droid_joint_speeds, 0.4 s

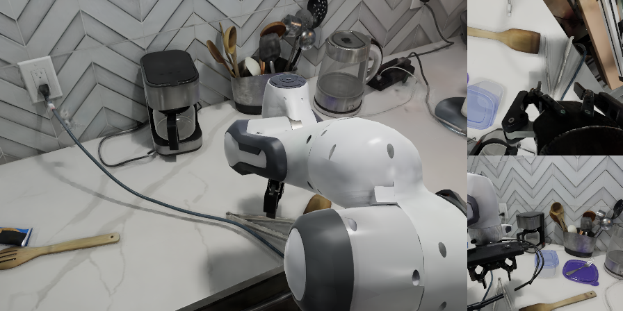R joints 6 -21 -18 -144 -6 125 -64, 412 -93 93, 0 0 -100, -83 56 0, 77. Camera -231 202 896, 70 -21 -68, -29 -96 0

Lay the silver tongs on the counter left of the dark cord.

[0.00, 0.04, 0.00, -0.03, 0.01, 0.06, 0.02, 0.30]
